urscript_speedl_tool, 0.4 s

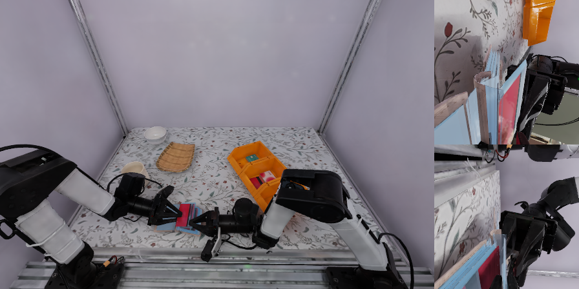R -88 603 315, -99 9 6, -9 -100 1, 3. L -143 603 343, 94 32 -9, 33 -94 3, 20. Camera 666, -1 64 77, 100 1 0

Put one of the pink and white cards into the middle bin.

speedl(in_tool([0.001, 0.001, 0.002, 0.00, 0.00, 0.00]), a=5) # right
rq_move(255) # right
speedl(in_tool([0.000, -0.001, 0.000, 0.00, 0.01, 0.00]), a=5) # left
rq_move(236) # left
